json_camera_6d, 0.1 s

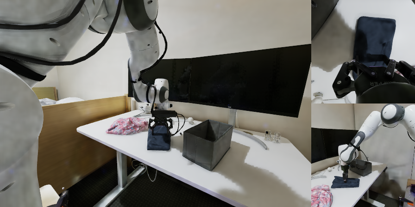R 29 199 762, -2 98 19, -100 -1 -6, 89. Camera 374, 2 -98 -19
{"arm": {"position": [0.029, 0.199, 0.762], "rotation": [0.058, 0.193, -0.980, -0.998, -0.009, -0.061], "gripper": 0.089}}

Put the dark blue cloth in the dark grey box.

{"arm": {"position": [0.028, 0.207, 0.765], "rotation": [0.051, 0.194, -0.980, -0.998, -0.010, -0.054], "gripper": 0.089}}
